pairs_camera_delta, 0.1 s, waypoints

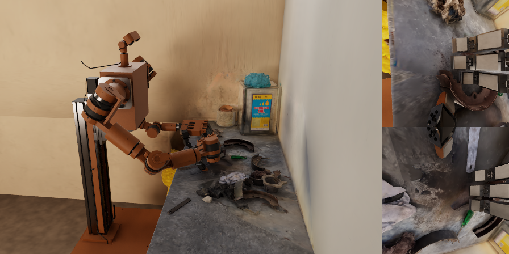R 99 213 1886, 27 95 16, -73 31 -61, 73, tips -132 -44 138, -177 -127 124, -152 -157 130, -126 -181 117. L 50 136 2101, -4 89 45, 81 -23 53, 26, tips -133 62 127, -139 110 124, -96 118 121, -73 143 110. Camera 871, 0 -94 -34

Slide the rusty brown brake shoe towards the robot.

R: position x=-2 y=+0 z=-1 rotation rx=+0.0 ry=-0.4 rz=-0.2 grip=-1 thumb thumb_x=+0 thumb_y=+0 thumb_z=+0 middle middle_x=+0 middle_y=+0 middle_z=+0 ring ring_x=-1 ring_y=-1 ring_z=+0 | L: rotation rx=-0.7 ry=+0.0 rz=-0.4 grip=-1 middle middle_x=+1 middle_y=-1 middle_z=+0
